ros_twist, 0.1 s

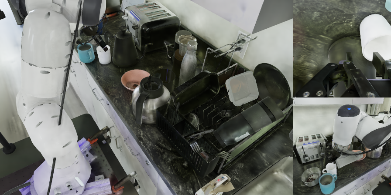R 379 479 118, 41 -3 -91, 2 100 -2, 40. Camera 21 -498 775, 38 59 -71, 85 -53 0

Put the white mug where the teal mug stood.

twist: {linear: {x: 0.016, y: 0.003, z: -0.052}, angular: {x: 0.03, y: 0.01, z: 0.00}}
gripper: {position: 0.040}
